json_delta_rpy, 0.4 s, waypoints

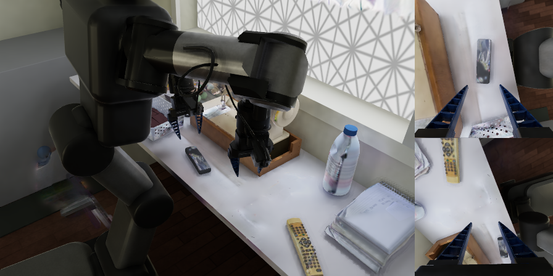R 251 -254 143, 0 -1 -100, -96 26 -1, 61. L 224 76 87, 0 -35 -94, -100 4 -1, 71. Camera -269 -942 863, 40 71 -58, 87 -49 0

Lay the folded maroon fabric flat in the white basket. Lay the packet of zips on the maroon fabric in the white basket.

{"right": {"position": {"x": 0.2, "y": -0.1, "z": 0.0}, "rotation": {"roll": -0.3, "pitch": 0.0, "yaw": -0.2}, "grip": 0.62}, "left": {"position": {"x": -1.4, "y": -51.9, "z": -16.0}, "rotation": {"roll": 2.1, "pitch": 0.5, "yaw": -3.6}, "grip": 0.72}}
